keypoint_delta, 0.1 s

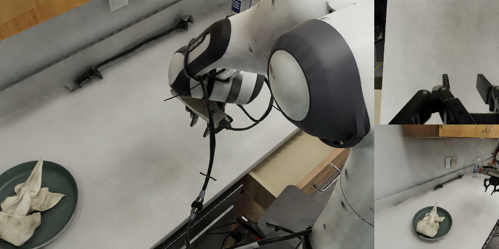R 35 801 631, -21 98 -1, -75 -16 65, 42. Camera 1113, 0 78 63, 100 0 0

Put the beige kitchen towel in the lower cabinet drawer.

R465497484505498500509503491
